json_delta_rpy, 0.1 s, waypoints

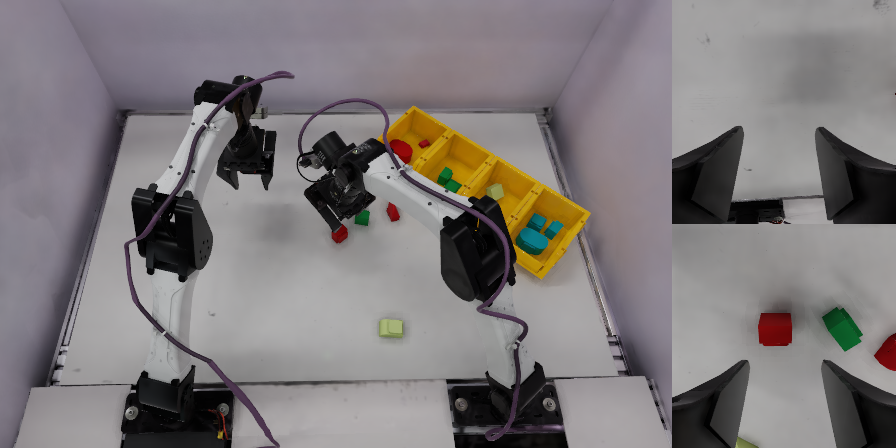R 378 -10 81, 27 19 -94, 65 -76 3, 58. L 439 187 131, 18 -4 -98, -6 -100 3, 60. Camera -149 25 952, 51 -2 -86, -2 -100 1

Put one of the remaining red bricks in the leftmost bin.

{"right": {"position": {"x": -7.6, "y": 4.2, "z": -8.7}, "rotation": {"roll": 0.6, "pitch": 1.5, "yaw": 0.1}}, "left": {"position": {"x": 0.9, "y": -0.1, "z": 2.7}, "rotation": {"roll": -0.5, "pitch": -0.6, "yaw": -0.4}}}
